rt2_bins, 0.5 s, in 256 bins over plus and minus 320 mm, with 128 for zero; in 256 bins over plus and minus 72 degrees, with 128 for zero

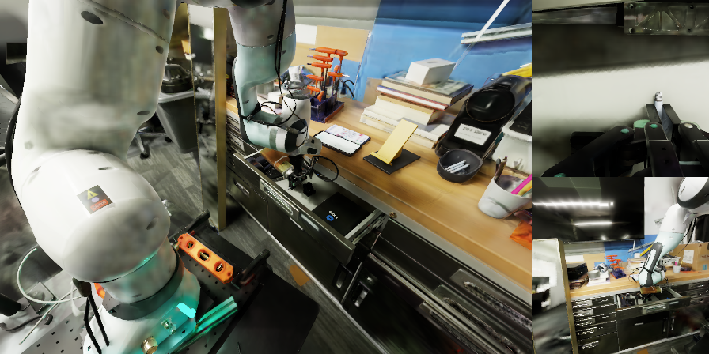R 524 15 -137, 1 -1 -100, 33 94 0, 5. Camera -12 -297 429, 59 48 -65, 62 -79 -3

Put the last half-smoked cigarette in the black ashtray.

0 119 110 173 124 119 126 254
